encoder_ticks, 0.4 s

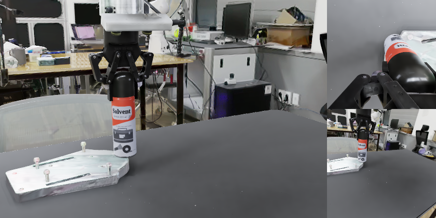R joints 7 19 9 -112 -3 132 17, 593 165 197, 0 0 -100, 0 100 0, 52. Camera -153 378 375, 89 -37 -26, -38 -92 0
2131,2268,2147,774,2013,3549,2236,52

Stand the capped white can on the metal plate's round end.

2177,2451,2142,1066,1986,3441,2277,12
